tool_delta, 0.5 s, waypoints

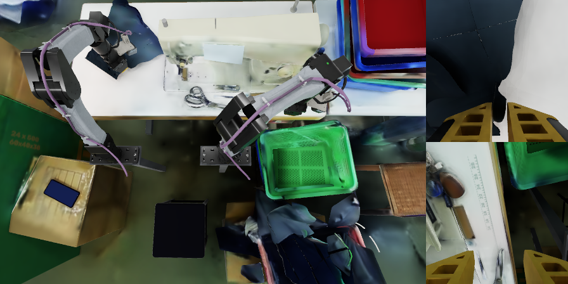R 253 701 279, -1 100 10, -18 9 -98, 34. L -413 824 507, 7 100 5, 68 -1 -74, 8. Camera 873, -2 98 20, 100 2 0

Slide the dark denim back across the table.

R500500500500500500499 L450522509501496502492
